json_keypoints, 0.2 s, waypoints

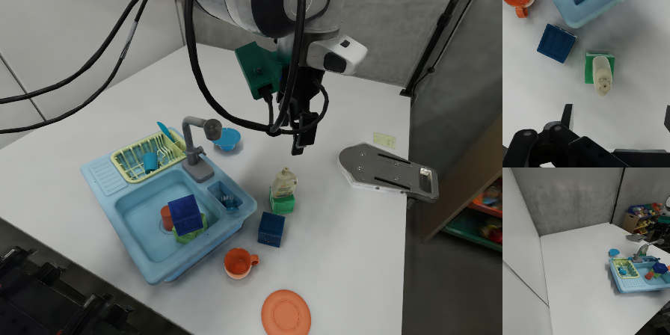R 599 -274 228, 0 1 -100, 81 58 0, 88. Camera 201 -360 557, 64 27 -72, 41 -91 2
{"arm": {"points": [598.9, -275.4, 347.8, 555.0, -305.7, 227.5, 642.6, -242.9, 228.0]}}

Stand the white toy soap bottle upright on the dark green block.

{"arm": {"points": [597.9, -275.8, 348.3, 553.6, -306.8, 228.4, 641.2, -244.0, 228.2]}}
